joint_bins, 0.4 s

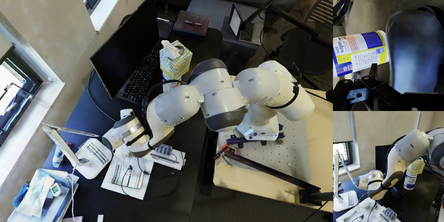R joints 35 54 -16 -91 -27 97 65, 515 33 79, -34 -80 -50, 29 42 -86, 87. Camera 340 475 1015, 10 -44 -89, -98 -22 0

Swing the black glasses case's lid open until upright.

131 122 129 137 131 117 124 255
